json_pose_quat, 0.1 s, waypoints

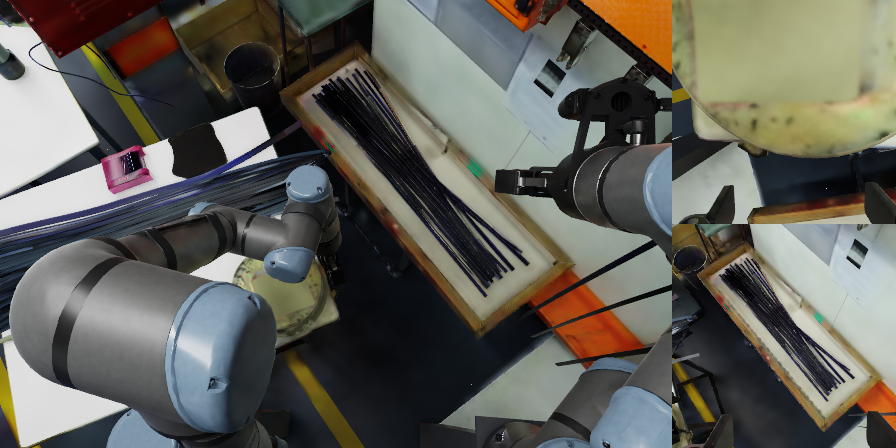R 369 -227 512, 47 3 -88, 3 -100 -2, 88. L 370 73 52, -17 -9 -98, 89 42 -19, 87. Camera 77 -1 1072, 36 6 -93, 8 -100 -4
{"right": {"position": [0.369, -0.227, 0.512], "rotation": [0.011, -0.970, -0.011, -0.243], "gripper": 0.088}, "left": {"position": [0.370, 0.073, 0.052], "rotation": [0.049, -0.531, -0.842, 0.084], "gripper": 0.087}}

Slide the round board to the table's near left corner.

{"left": {"position": [0.365, 0.084, 0.027], "rotation": [0.050, -0.533, -0.841, 0.084], "gripper": 0.088}}
